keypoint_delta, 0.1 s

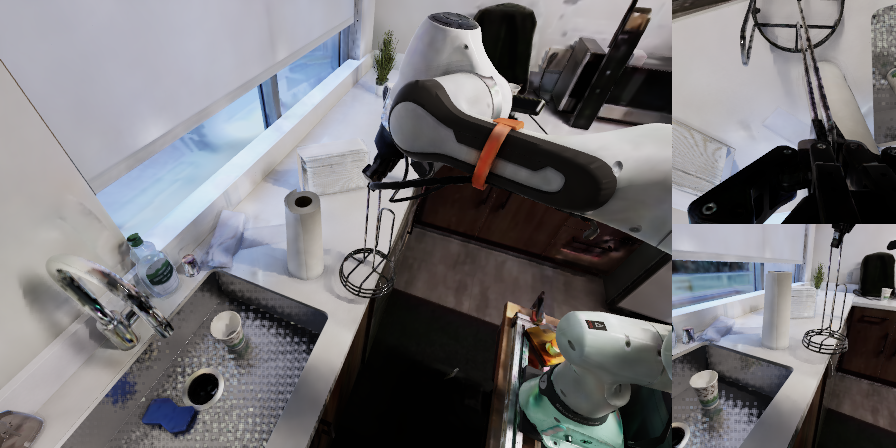R 84 437 556, -21 96 19, -65 1 -76, 5. Camera 805, 0 71 70, 100 0 0

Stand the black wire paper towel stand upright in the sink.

R478499451493499495501499502
